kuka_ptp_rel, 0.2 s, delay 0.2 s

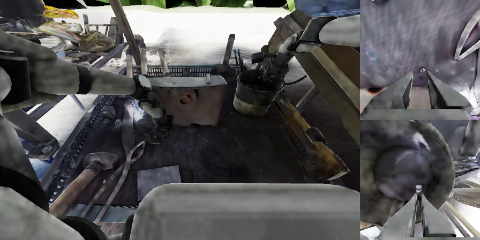R joints -89 39 -86 -51 24 12 -60, 623 -338 671, 28 3 -96, 93 -24 26, 8. L joints -81 43 -94 -91 -40 -43 -41, 419 144 507, -1 -3 -100, 7 100 -3, 32. Torso joints 257. Base. Camera 66 60 977, 68 1 -73, 1 -100 -1

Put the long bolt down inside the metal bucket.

R: PTP_REL {A1 3.00, A2 -0.76, A3 -0.01, A4 0.27, A5 0.00, A6 -0.09, A7 2.56}
R: GRIP(0.0)
L: GRIP(31.0)
